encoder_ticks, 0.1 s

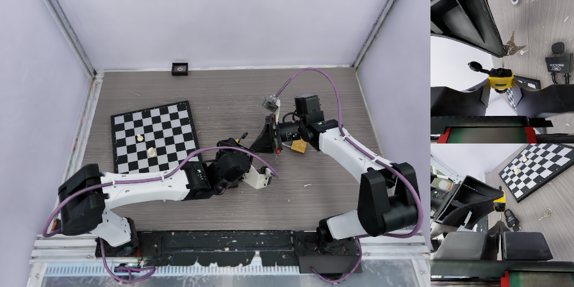R joints 14 82 51 -17 -68 -13, 248 -80 186, 1 96 -28, 84 -15 -52, 3. L joints -70 86 57 -9 -34 58, 248 -18 185, 75 -41 -52, -52 14 -85, 44. Camera -172 12 953, 49 2 -87, 0 -100 -3
2209,2980,2631,1855,1274,1900,3,1247,3031,2691,1947,1656,2712,44

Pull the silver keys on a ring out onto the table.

2146,2976,2672,1658,1240,1727,0,1241,3023,2683,1953,1652,2716,0
